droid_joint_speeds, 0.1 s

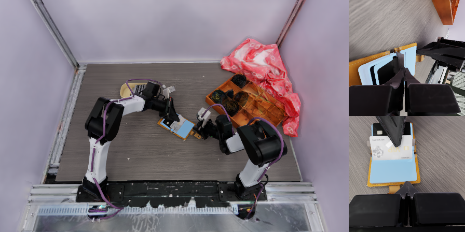R joints 18 98 20 52 -32 -15, 306 -117 19, 56 74 -37, 80 -60 0, 0. L joints -27 128 82 -9 50 -24, 351 -32 33, -2 -85 -53, -32 -49 81, 0. Camera -158 -29 966, 49 1 -87, -1 -100 -2

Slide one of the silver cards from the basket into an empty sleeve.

[-0.01, -0.01, -0.01, 0.00, -0.01, -0.01, 1.00, -0.01, 0.00, 0.00, -0.01, -0.01, 0.01, 1.00]
